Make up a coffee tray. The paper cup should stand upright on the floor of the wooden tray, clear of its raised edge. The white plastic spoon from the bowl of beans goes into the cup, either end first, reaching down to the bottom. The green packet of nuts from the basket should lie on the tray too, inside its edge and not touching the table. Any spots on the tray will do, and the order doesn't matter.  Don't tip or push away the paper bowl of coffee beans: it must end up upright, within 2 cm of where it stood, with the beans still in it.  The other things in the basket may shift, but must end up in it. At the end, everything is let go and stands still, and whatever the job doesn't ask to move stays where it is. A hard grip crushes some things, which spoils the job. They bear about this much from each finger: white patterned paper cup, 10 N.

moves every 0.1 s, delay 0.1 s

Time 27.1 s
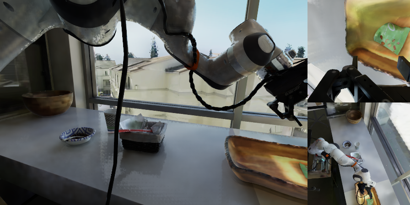C513 R616536365561577485428563529066e464470337

R429473583518495512500e464452502
R408467597520493515500e453443500
R425475569514494512500e462455498
R409472573514492513500e454452495
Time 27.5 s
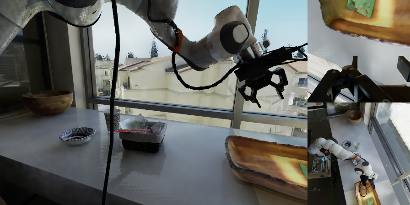C513 R595527393552585504420548536066e454459338

R387470580515490515500e445449491
R409479560511491512500e457461490
R382472569510488513500e444456488
R355469573510486515500e432454483
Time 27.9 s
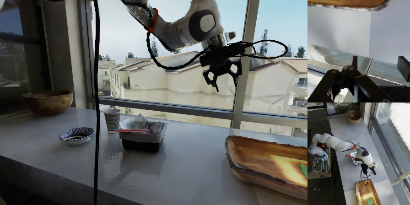C513 R569520415541589519412533535066e442448338

R384477552508488511500e445465485
R358475552506486512500e432464480
R403484525503490507500e451475483
R372486528503487510500e437475478
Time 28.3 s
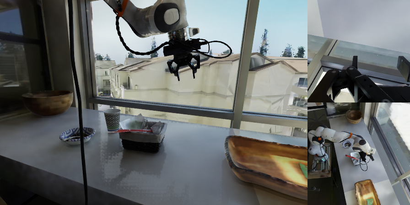C513 R525513436523592532405516525066e423438334

R340491525502485511500e423476471
R372493517502488509500e437482476
R353499505500486508500e423485468
R346511487497487507500e414492462
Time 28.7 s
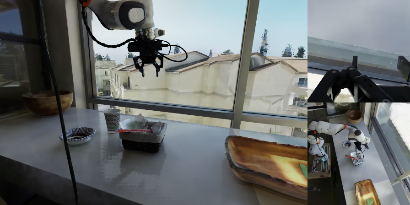C513 R480513445506593536401501512066e404433327

R388511483497490504500e433496470
R383521469495490502500e423503465
R384532455493492502500e417511459
R380547441491492502500e410520454
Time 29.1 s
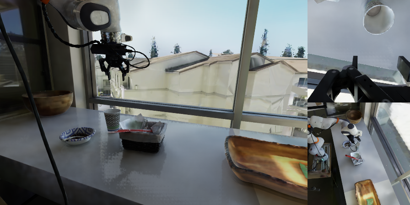C513 R445521439496595531400494504066e387432318

R418534453494494499500e430518463
R435538445494496496500e428526460
R450542439494499495500e430533459
R456549432494500495500e429541457
